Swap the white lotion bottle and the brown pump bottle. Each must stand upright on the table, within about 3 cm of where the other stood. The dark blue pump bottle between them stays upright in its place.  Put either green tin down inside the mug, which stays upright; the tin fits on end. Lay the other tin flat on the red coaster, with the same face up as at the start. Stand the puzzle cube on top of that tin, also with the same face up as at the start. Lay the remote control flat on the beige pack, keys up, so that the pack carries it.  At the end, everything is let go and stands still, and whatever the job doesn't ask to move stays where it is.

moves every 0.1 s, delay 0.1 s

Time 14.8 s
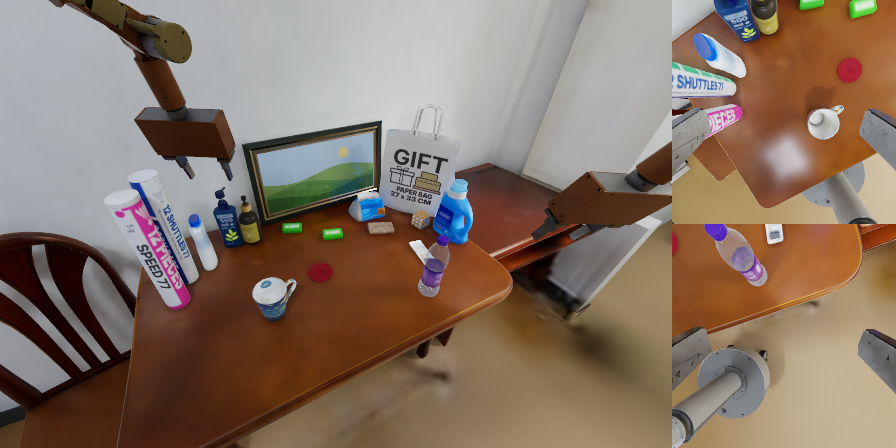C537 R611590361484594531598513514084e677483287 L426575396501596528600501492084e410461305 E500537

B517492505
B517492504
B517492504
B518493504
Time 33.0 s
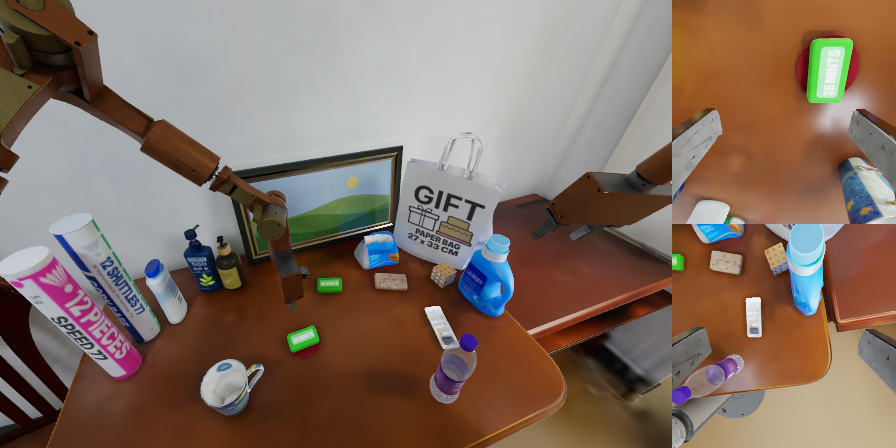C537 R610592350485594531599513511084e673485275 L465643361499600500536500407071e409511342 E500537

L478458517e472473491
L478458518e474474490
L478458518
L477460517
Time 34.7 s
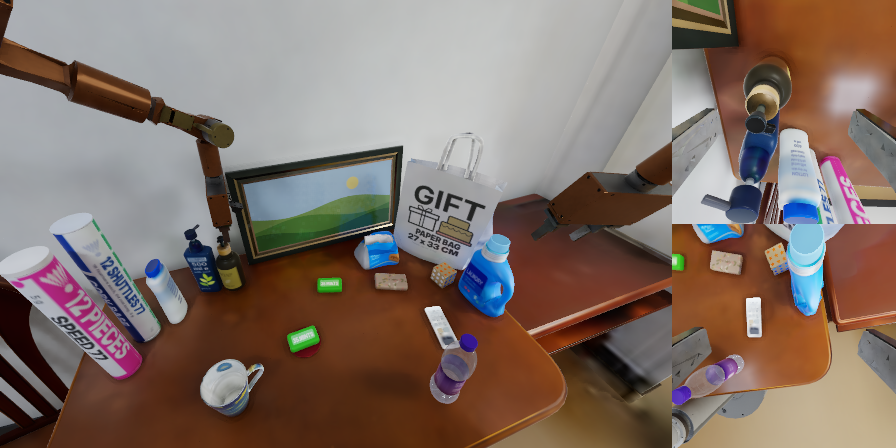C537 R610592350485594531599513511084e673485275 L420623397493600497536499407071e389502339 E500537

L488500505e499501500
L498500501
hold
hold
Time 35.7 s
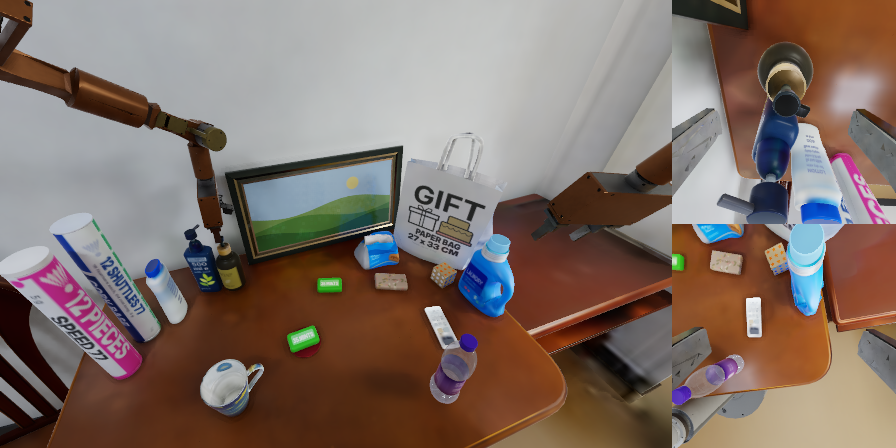C537 R610592350485594531599513511084e673485275 L414628399492600497536500407071e389505341 E500537

L500508500
L500511500
L500512499
L500512500
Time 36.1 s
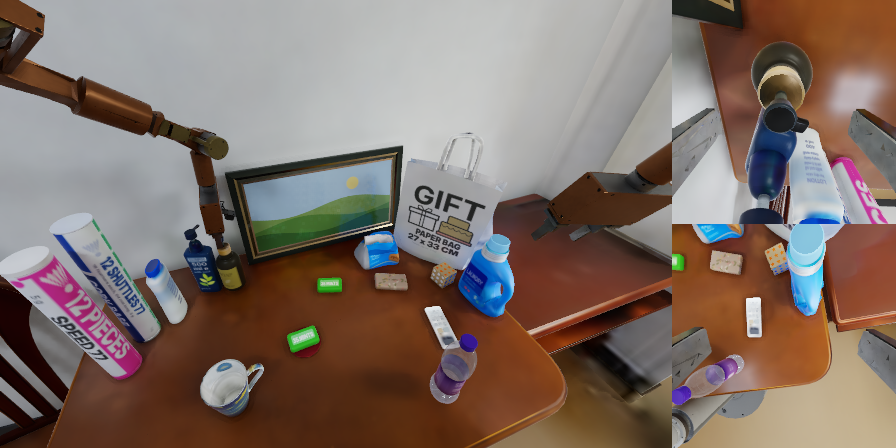C537 R610592350485594531599513511084e673485275 L414632398492600496536499407071e389507342 E500537

L500511500
L500509500
L500506500
L500506500
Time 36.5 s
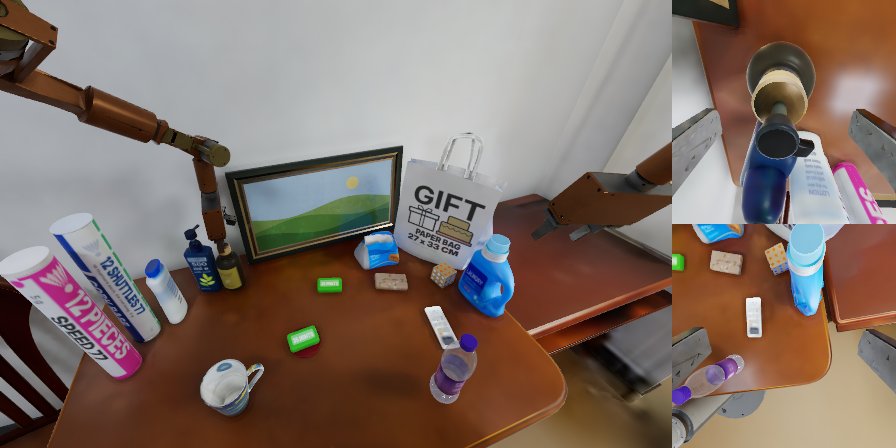C537 R610592350485594531599513511084e673485275 L414635398492600496536499407071e390509343 E500537

L500506500
L500507500
L500506500
L500505500
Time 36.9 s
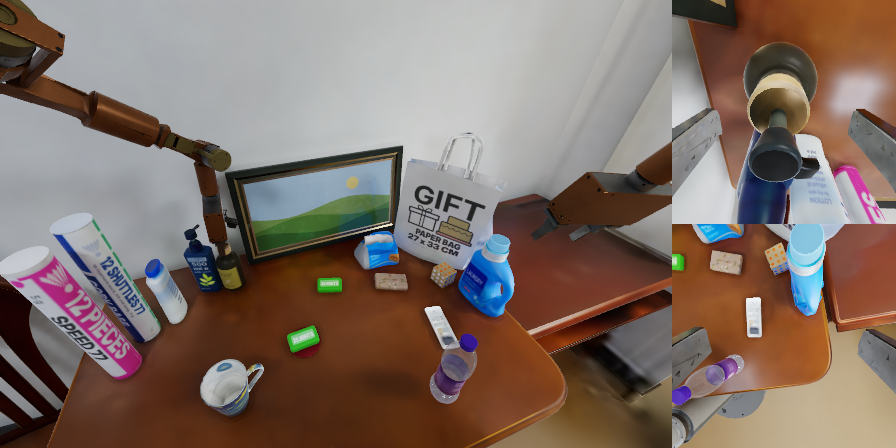C537 R610592350485594531599513511084e673485275 L414638398492600496536499407071e390511343 E500537

L500504500
L500504500
L500504501
L500504500
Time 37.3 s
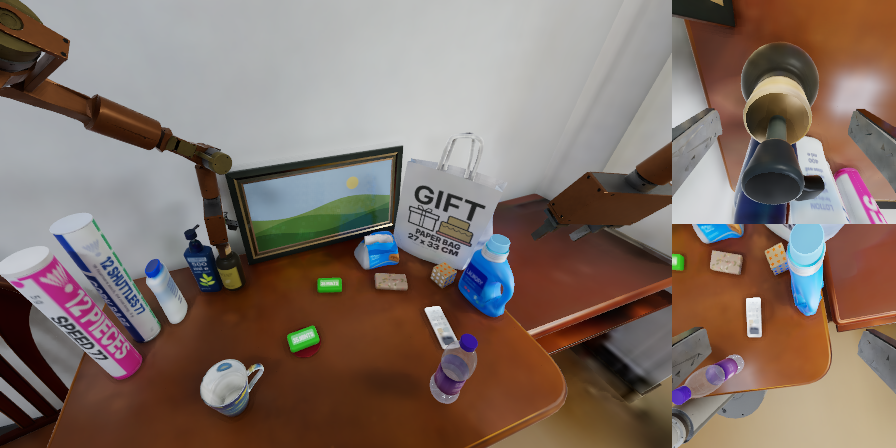C537 R610592350485594531599513511084e673485275 L414640398492600496536499407071e390512344 E500537

L501503500
L500502500
L500502500
L500502500
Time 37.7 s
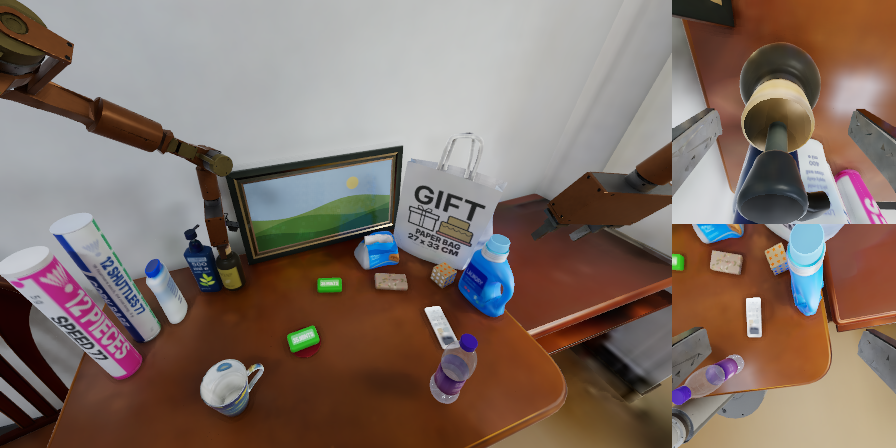C537 R610592350485594531599513511084e673485275 L415641398492600496536499407071e391513344 E500537

L500503500
L500503501
L500502500
L500502500
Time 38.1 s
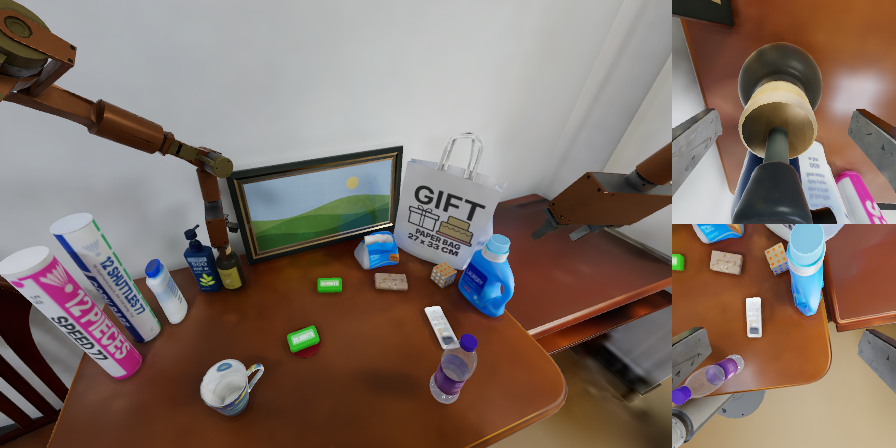C537 R610592350485594531599513511084e673485275 L415642398492600496536499407071e391514344 E500537

L500502500
L500503500
L500503500
hold
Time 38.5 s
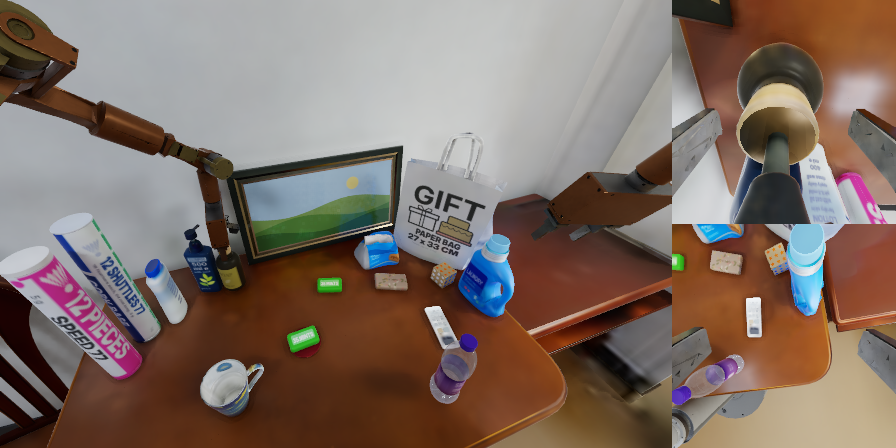C537 R610592350485594531599513511084e673485275 L415643398492600496536499407071e391514345 E500537

hold
hold
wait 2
L500500500500500500460
L500500500500500500460
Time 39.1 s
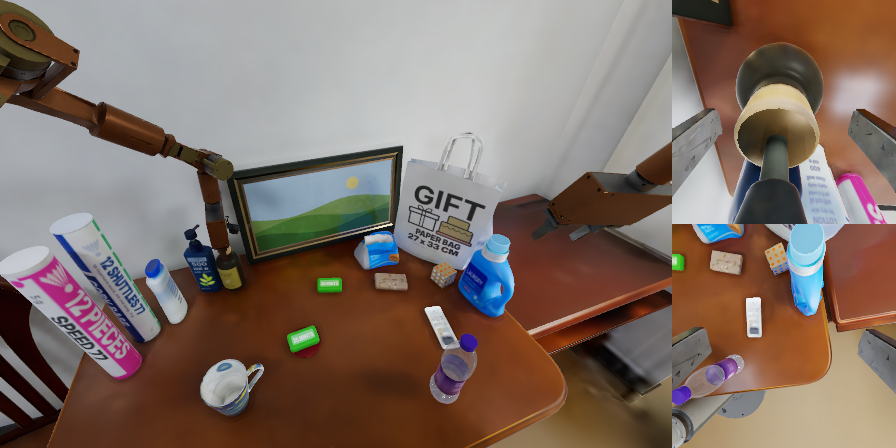C537 R610592350485594531599513511084e673485275 L415643398492600496536499407061e391514345 E500537

L500500500500500500473
L500500500500500500488
L500500500500500500490
L501500500500500500490
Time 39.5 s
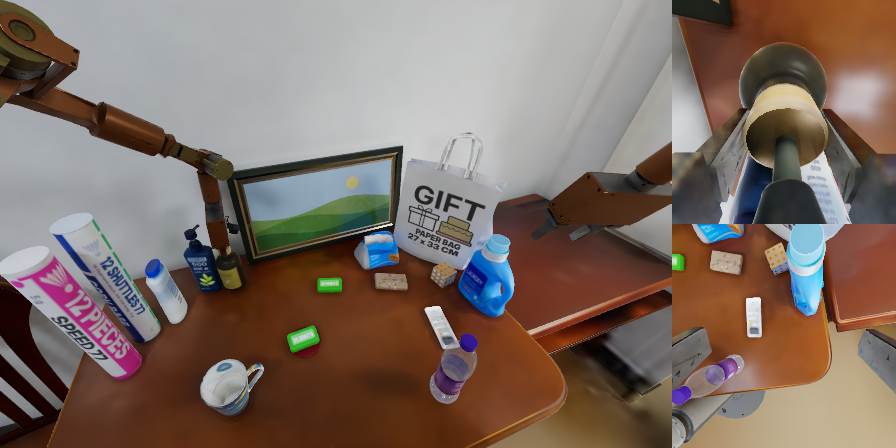C537 R610592350485594531599513511084e673485275 L415643399492600496536499407034e391513344 E500537

L500500500500500500490
L499478500
L499455499
L501467500
L501491502
hold
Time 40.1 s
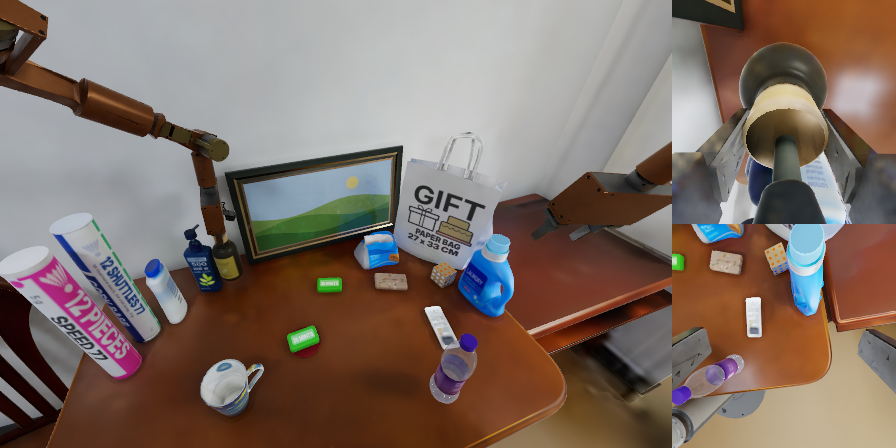C537 R610593350485594531599513511084e673485275 L415632399492600497536500407034e390507342 E500537

hold
hold
L513502492500499500490e510495498
L541507470500496499490e533485493
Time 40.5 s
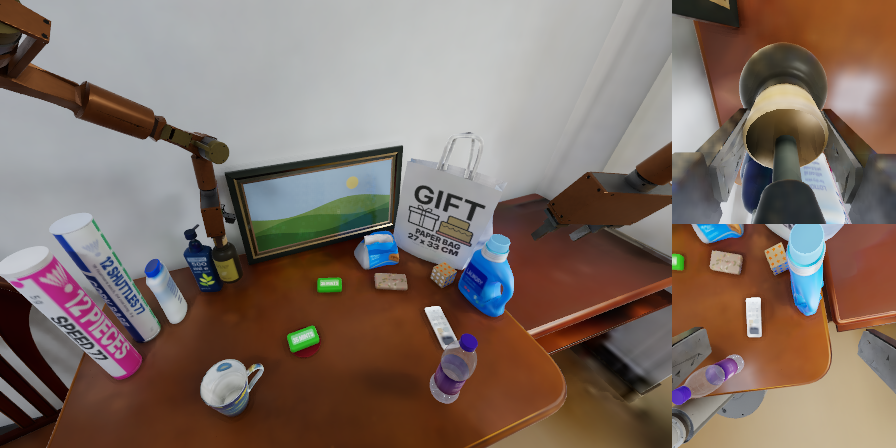C537 R610593350485594531599513511084e673485275 L415633397492600496537499407034e394506340 E500537

L562513444500492498490e556475486
L559515430500488500490e568472478
L538513434500487502490e563477476
L518508457500491502490e542486482
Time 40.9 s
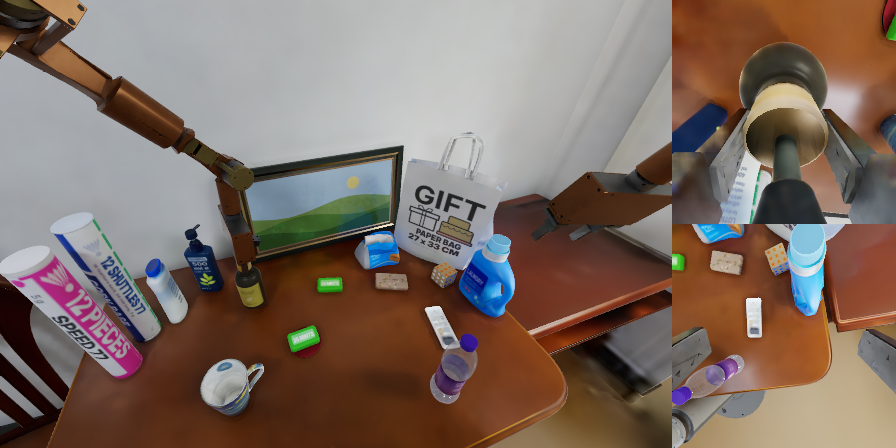C537 R610593350485594531599513511084e673485275 L438639370494600494552498415034e412499335 E500537

L505502483500497501490e517494492
L501500498
hold
hold
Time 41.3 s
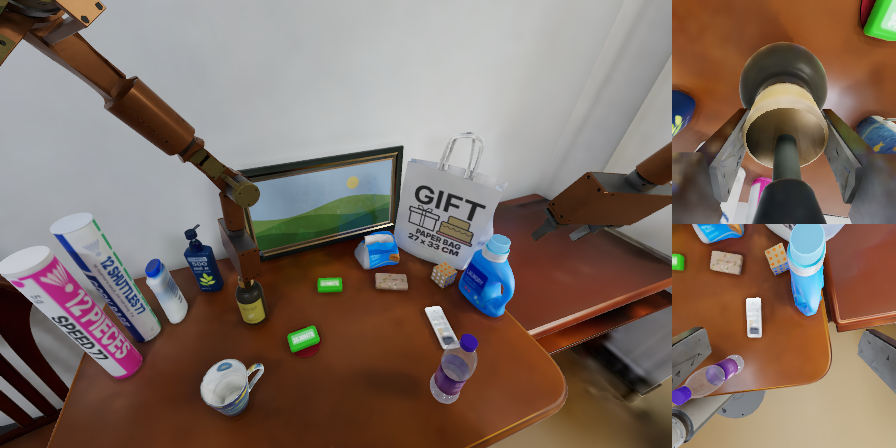C537 R610593350485594531599513511084e673485275 L439640365493600494555499416034e420496331 E500537

hold
L500502500
L500503500
L500503500
L500503500
L500503500
L500502500
